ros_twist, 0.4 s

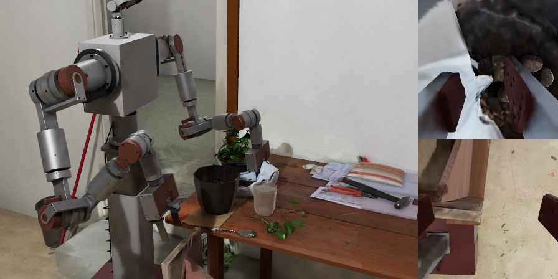R 382 -414 162, 26 3 -96, 0 -100 -3, 84. L 490 299 41, 11 8 -99, -17 -98 -10, 26. Camera 944 -1614 940, -32 88 -34, 94 34 0

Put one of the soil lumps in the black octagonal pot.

right_twist: {linear: {x: 0.000, y: 0.000, z: 0.000}, angular: {x: 0.00, y: 0.00, z: 0.00}}
right_gripper: {position: 0.084}
left_twist: {linear: {x: -0.001, y: 0.002, z: -0.005}, angular: {x: 0.00, y: 0.00, z: 0.00}}
left_gripper: {position: 0.026}
